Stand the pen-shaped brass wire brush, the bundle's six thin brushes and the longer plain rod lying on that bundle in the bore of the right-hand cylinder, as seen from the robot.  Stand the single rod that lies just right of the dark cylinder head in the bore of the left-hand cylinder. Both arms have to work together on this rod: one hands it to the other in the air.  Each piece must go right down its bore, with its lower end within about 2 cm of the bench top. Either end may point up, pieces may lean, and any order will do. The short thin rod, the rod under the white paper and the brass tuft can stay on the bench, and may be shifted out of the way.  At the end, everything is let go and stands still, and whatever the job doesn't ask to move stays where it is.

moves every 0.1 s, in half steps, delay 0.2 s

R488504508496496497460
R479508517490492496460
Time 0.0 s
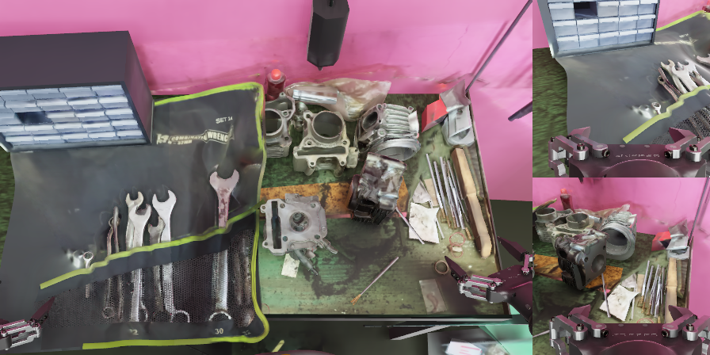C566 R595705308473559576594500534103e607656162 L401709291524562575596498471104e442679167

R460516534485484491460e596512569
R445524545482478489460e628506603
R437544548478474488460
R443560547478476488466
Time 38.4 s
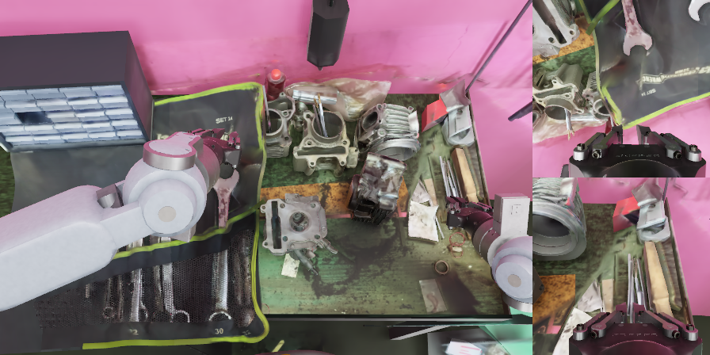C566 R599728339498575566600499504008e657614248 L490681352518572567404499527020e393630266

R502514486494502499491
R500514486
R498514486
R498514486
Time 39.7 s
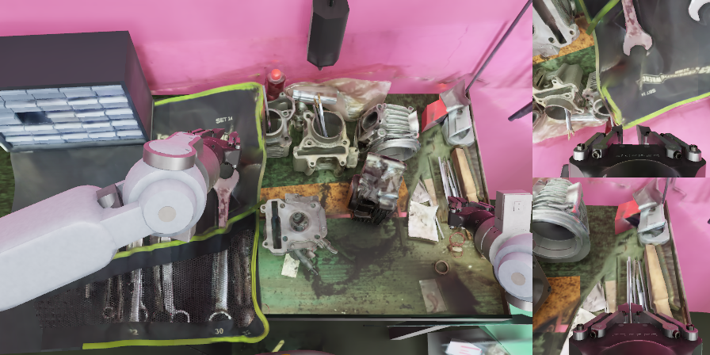C566 R598724337499577564600499504003e657613245 L490681352518572567404499527020e393630266

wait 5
R498480502501494496497
R498462502501488492497
R493426505504480489497
R491404505503472484497
R479380515508458475497
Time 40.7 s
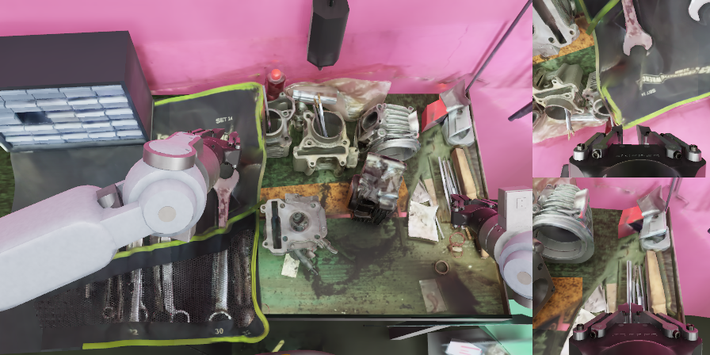C566 R598719337498577564599494510003e658613239 L490681352518572567404499527020e393630266

R472370520510448467498
R459392523513438460498
R452414530518434456498
R447448523514432456498
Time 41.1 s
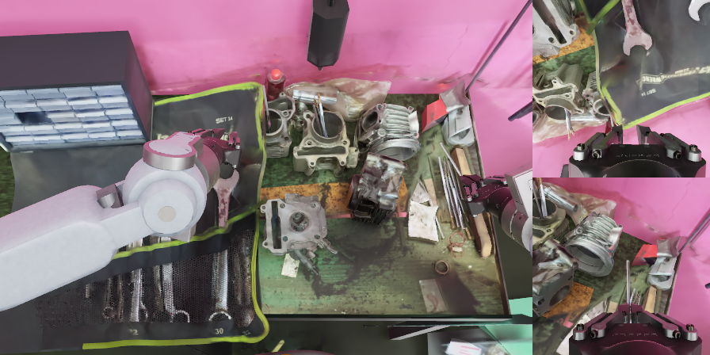C566 R594696339493575565587473541003e659615227 L490681352518572567404499527020e393630266

R443464523512430451497
R448476521512434451498
R449472528514434452498
R446470529514432452498
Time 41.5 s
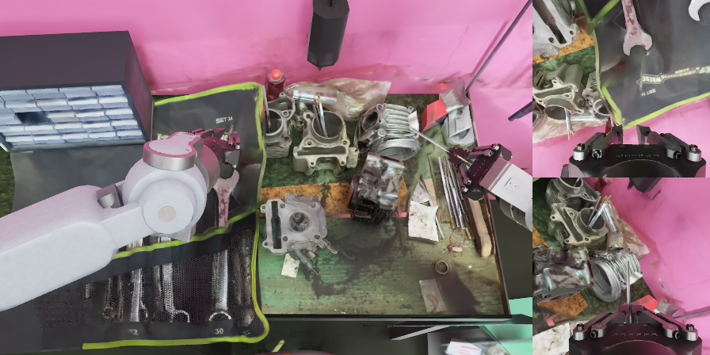C566 R583684345483571569544443569003e659612231 L490681352518572567404499527020e393630266

R448466532516434454498
R448468534518434454498
R449472534518434452498
R448476534522434453498
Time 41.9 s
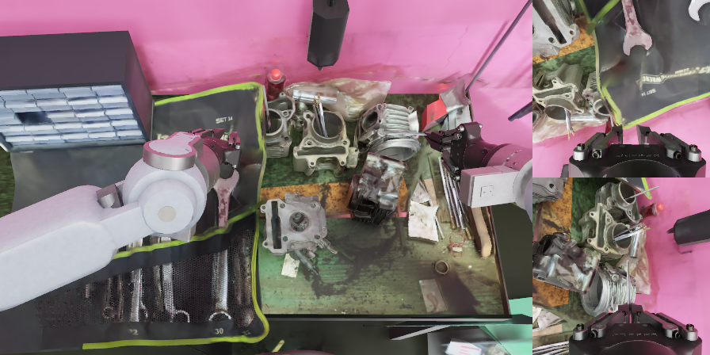C566 R572678350474570566485429569003e658613241 L490681352518572567404499527020e393630266

R448478534524432455498
R448490532526434456498
R449494536528436456498e484484556
R446498531530434458498e482482556
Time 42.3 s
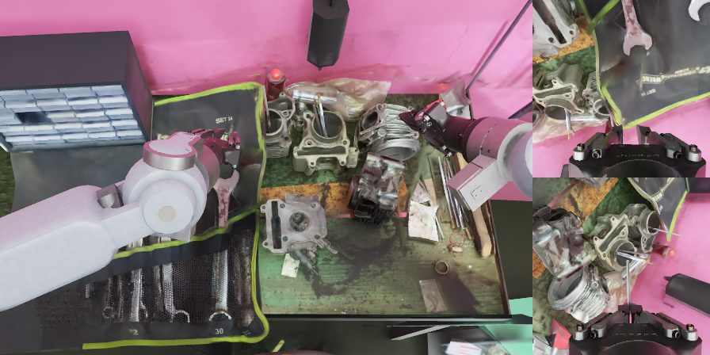C566 R561673356466569563434434536003e656614252 L490681352518572567404499527020e393630266

R449496536532434459498
R449500534530436458498
R448502534530436458498
R447502535532436459498
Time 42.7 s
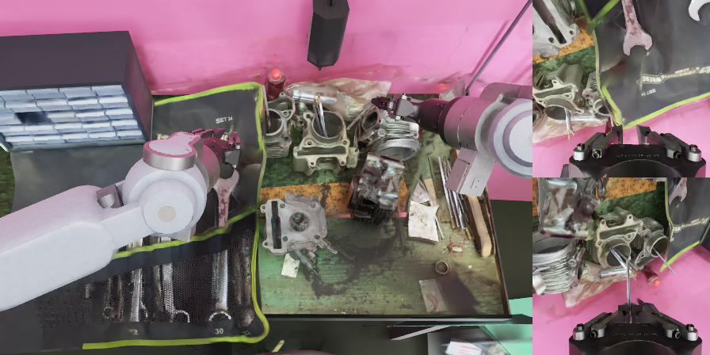C566 R549672363456567560411456484003e652611263 L490681352518572567404499527020e393630266

R449506536532436457498
R460538530522450465498
R472568523515464474498e464480553
R492592513503484484498e471486540
